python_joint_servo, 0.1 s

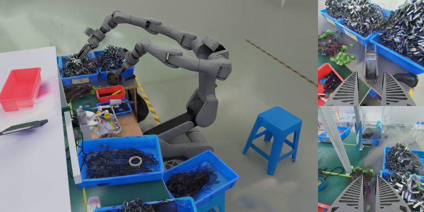R joints 25 -59 -93 -53 72 -54 27, 778 -483 261, 76 13 -64, 17 -99 0, 34. L joints -18 -16 95 -58 -128 45 30, 521 -378 126, 39 -52 -76, -80 -60 0, 70. Camera 886 1480 1111, -28 -77 -56, -94 34 0
right.servo_j([0.441, -1.026, -1.630, -0.920, 1.262, -0.938, 0.472])
right.gripper.move(0.034)
left.servo_j([-0.323, -0.286, 1.653, -1.010, -2.227, 0.787, 0.530])
left.gripper.move(0.070)

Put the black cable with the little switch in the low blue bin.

left.servo_j([-0.341, -0.247, 1.630, -1.067, -2.261, 0.797, 0.568])
left.gripper.move(0.072)
